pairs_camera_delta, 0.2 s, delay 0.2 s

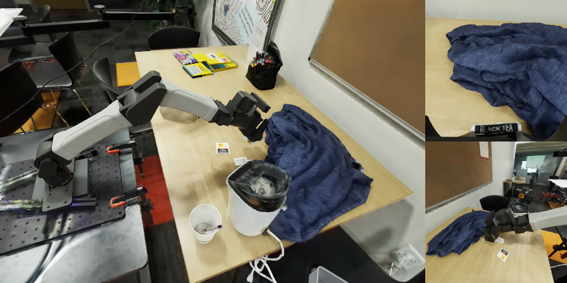R 177 -29 851, 74 12 66, 44 66 -61, 55. Camera 662, 7 -70 -72

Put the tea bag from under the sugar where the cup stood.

position x=-26 y=-22 z=+38 rotation rx=+0.6 ry=+0.6 rz=+2.1 grip=-2
